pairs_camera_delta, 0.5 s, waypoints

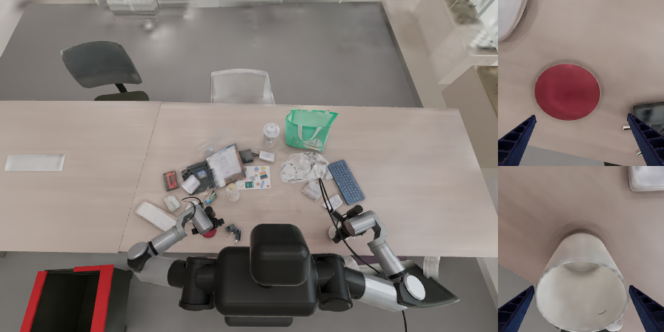R 484 347 1216, 0 36 93, 79 -57 22, 103. L -210 342 1267, 1 36 93, 94 -32 11, 102. Camera 1358, 0 -36 -93

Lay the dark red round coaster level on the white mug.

R: position x=+1 y=+0 z=+3 rotation rx=-0.1 ry=-0.1 rz=+0.1 grip=-33 | L: position x=-19 y=+8 z=+15 rotation rx=-0.1 ry=-0.6 rz=-0.2 grip=+1
